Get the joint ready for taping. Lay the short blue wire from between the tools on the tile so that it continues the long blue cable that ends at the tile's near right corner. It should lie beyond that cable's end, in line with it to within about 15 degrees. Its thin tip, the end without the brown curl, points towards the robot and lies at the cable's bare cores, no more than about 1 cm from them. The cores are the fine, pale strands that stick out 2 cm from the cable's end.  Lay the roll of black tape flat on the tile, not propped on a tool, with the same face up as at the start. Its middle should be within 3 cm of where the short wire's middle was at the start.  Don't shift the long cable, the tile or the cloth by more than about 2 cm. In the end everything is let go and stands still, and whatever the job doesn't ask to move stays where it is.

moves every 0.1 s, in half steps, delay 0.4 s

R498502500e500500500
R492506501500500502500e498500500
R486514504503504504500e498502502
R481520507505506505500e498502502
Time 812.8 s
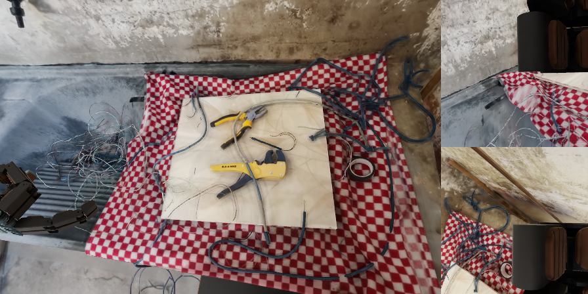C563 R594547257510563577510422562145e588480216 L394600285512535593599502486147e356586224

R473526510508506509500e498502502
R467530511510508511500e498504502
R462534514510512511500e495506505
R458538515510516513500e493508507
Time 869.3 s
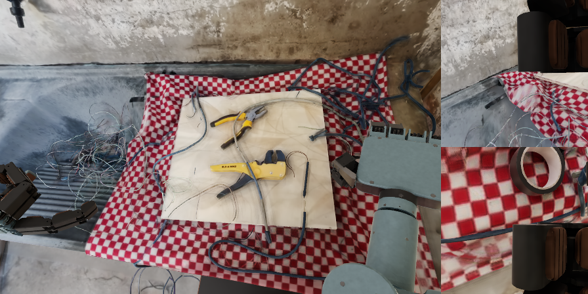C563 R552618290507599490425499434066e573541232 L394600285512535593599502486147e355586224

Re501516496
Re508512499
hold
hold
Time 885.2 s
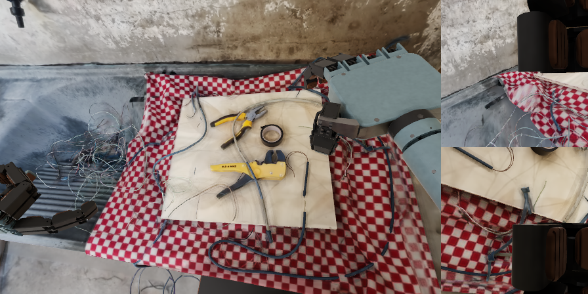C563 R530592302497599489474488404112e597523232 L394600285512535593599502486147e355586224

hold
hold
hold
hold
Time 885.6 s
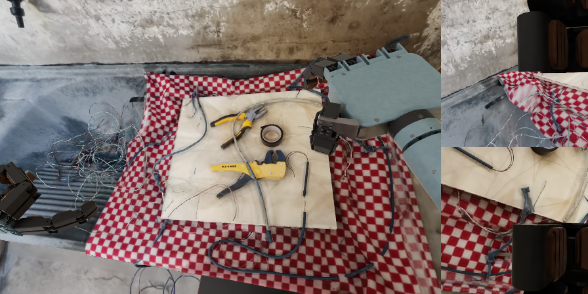C563 R530592302497599489474488404112e597523232 L394600285512535593599502486147e355586224

done
